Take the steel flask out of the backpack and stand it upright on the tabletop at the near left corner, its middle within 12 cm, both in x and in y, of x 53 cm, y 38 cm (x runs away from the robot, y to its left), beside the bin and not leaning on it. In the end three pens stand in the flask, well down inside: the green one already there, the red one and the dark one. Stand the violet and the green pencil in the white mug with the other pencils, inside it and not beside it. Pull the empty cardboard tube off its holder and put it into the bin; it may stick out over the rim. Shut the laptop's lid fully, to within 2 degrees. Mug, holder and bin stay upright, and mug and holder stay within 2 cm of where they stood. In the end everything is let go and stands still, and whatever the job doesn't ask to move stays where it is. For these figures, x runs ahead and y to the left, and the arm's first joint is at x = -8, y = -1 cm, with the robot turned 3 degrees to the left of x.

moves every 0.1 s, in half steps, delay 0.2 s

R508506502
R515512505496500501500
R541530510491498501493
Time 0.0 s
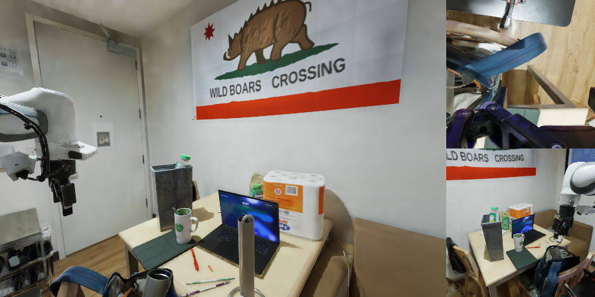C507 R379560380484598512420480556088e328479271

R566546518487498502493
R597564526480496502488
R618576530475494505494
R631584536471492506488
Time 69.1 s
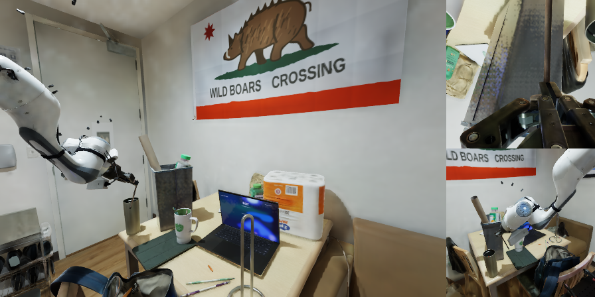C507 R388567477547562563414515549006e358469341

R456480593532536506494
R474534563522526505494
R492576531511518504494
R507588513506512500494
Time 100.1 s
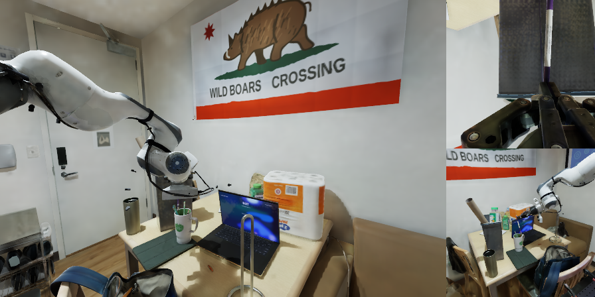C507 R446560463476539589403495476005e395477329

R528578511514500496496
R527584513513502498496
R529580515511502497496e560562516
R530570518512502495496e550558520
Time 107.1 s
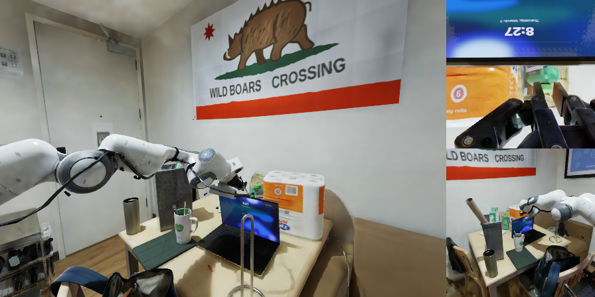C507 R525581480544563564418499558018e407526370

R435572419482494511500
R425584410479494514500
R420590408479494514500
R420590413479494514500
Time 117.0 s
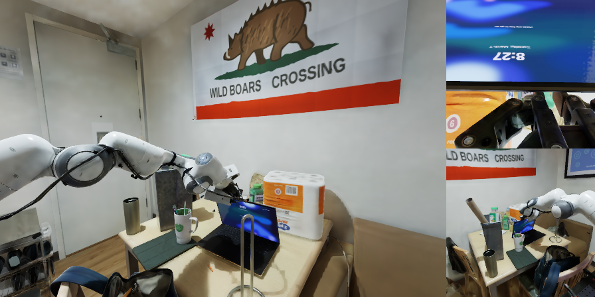C507 R519591477541570558418501557018e405522370

R441564413473500521500
R446566418475500520500
R448566423478500518500
R453568429480502517500
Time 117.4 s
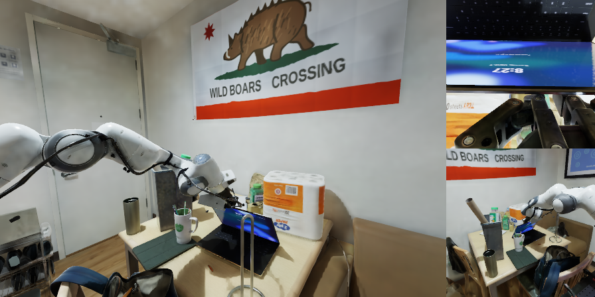C507 R511599466535580549417501556018e401513369

R458572433483502516500
R462574440485502514500
R467576446486500512500
R474578454489500509500
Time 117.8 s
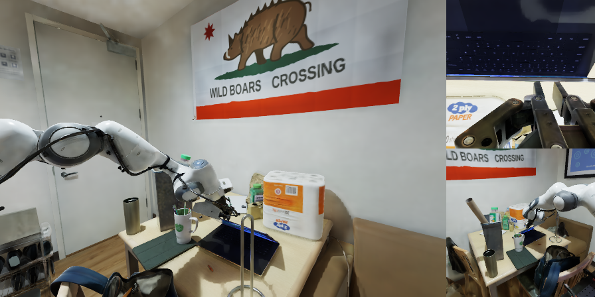C507 R504610456529586541417501556018e399509368

R478578462491500508500
R488582471494500505500
R496586480
R505584489
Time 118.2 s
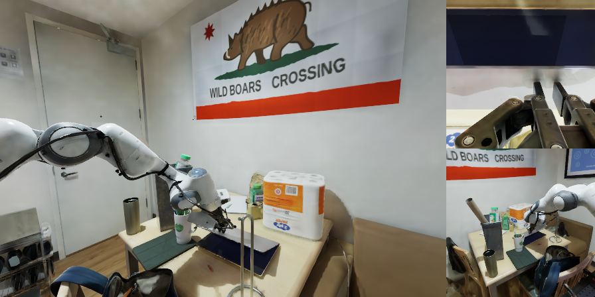C507 R498622449524590536418500557018e399509369

R512578495500500500500
R516564501
R521550506
R526538512505502497500
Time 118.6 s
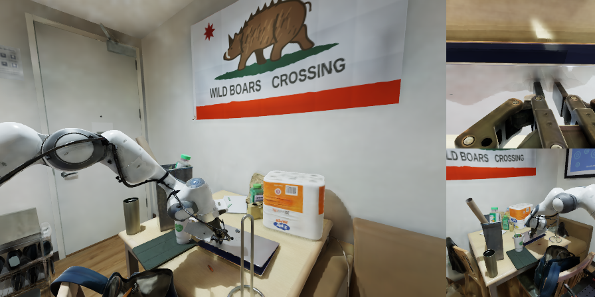C507 R495632445523592533417501556018e401512369

R529532515507502498500
R530532518507502498500
R530534518507502498500
R530528518507502498500
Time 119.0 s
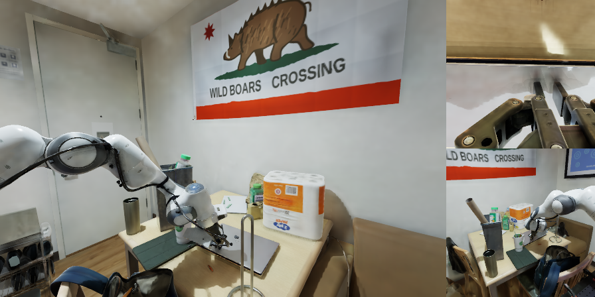C507 R494637444523592532417501556018e401515370

R530522518507502498500
R528520517506502500500
R529520515506504500500
R529520515506504500500
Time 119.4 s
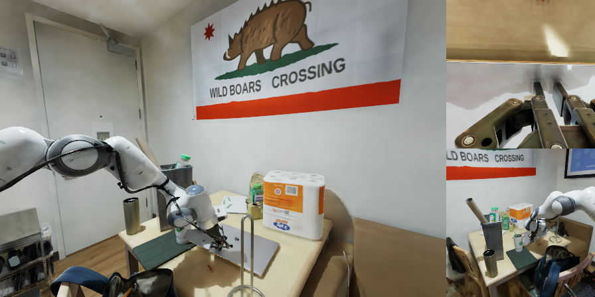C507 R494639445523592532417501556018e402516370

R525520514
R519520512
R514520510
R500500500
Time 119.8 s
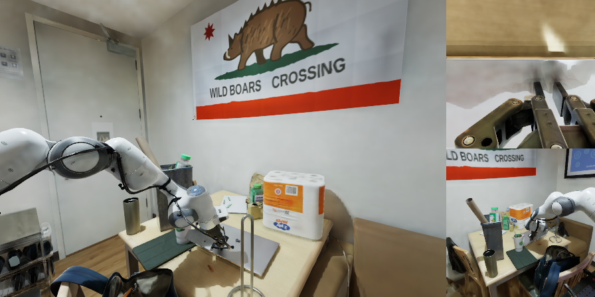C507 R496639445524591534418500557018e403517370

hold
R498498499
R498496499
R496494499
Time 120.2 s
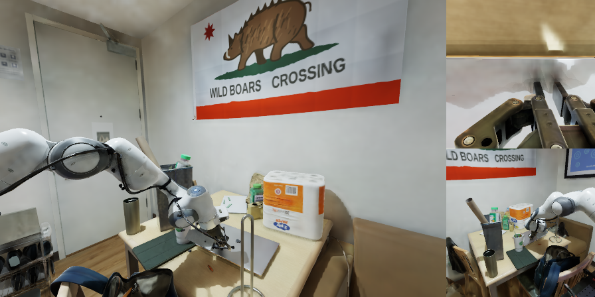C507 R497638445524591534418500557018e403517370

R496492499
R496490499
R497488497
R495486496
R495486496
R495486496
R495474496
R495464496
R493434496
R494404494
R489362488500500500530
R481332481497500501530
R470320474497500503540
R462322467497502503540
R461356465496502505540
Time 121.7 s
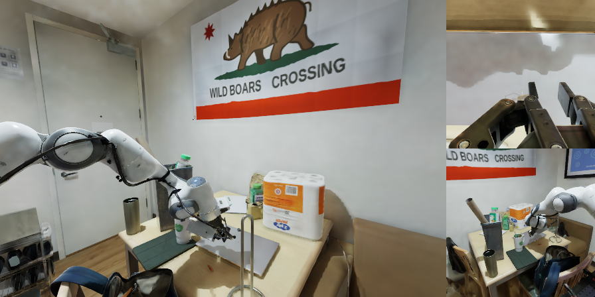C507 R498626446525590535417501556034e400510368

R461388465496504505539
R468428469496504505530
R474454475496504505521
R479468481496504505513
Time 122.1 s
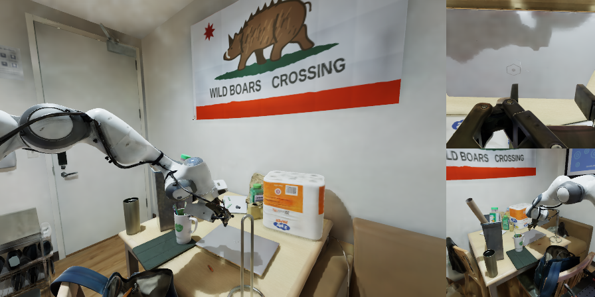C507 R496608444525590536417501555069e394498364

R482472484497504503500
R485470487
R486466490
R488466492
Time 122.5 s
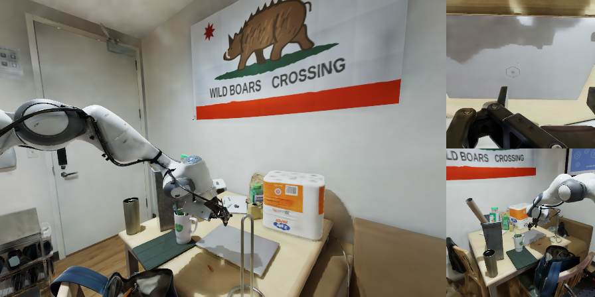C507 R495607443524590535417501556086e393497363

R488474492
R492486493
R497498495
R501506498
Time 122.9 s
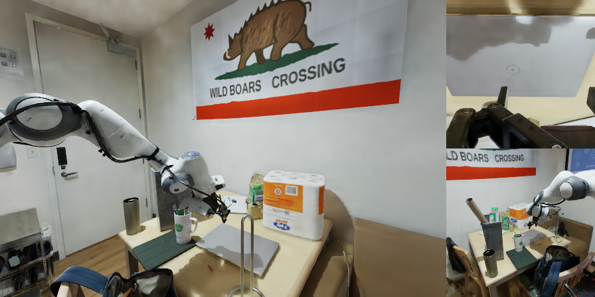C507 R493603442524591534418500557087e392494362

R504508501
R505506504
R506504506
R506502506
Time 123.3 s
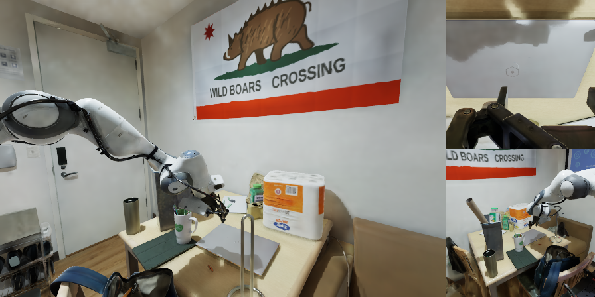C507 R493602440524591534418500557087e391492361

R506502506
R506502506
R506502506
R506502506
R506502506
R506502506
R505502504
R505502504
hold
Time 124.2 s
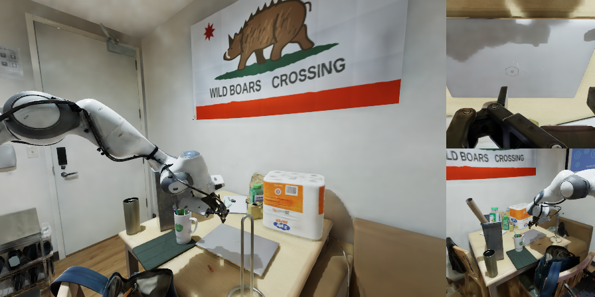C507 R493603441524591534418500557087e391493361

hold
hold
hold
hold
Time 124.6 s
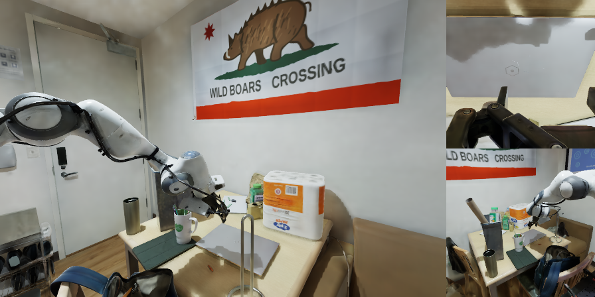C507 R493603442524591534418500557087e391493362

hold
hold
hold
hold
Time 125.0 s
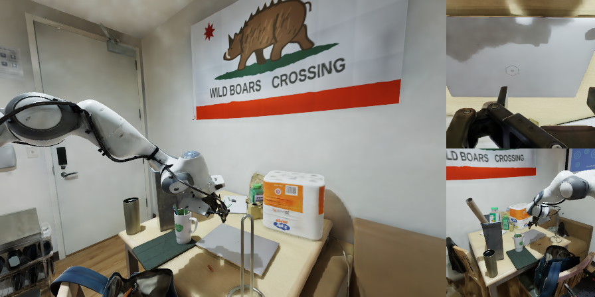C507 R493603441524591534418500557087e391493362

hold
hold
hold
hold
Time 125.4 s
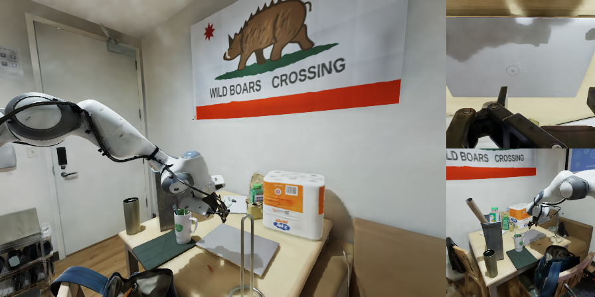C507 R493603441524591534418500557087e391493362

hold
hold
